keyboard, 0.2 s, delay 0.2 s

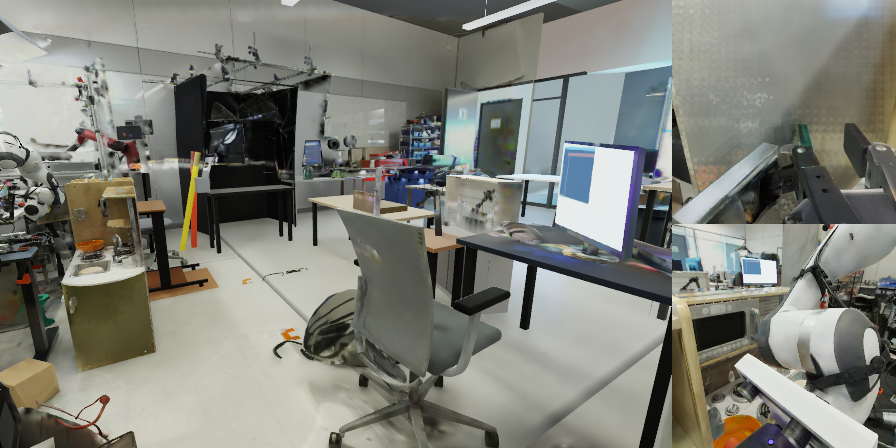R -1949 393 2296, -42 7 91, 91 1 42, 30. Camera 691, 0 22 98, 100 0 0

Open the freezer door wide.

> a21 r14 w4 i2 q2 j1
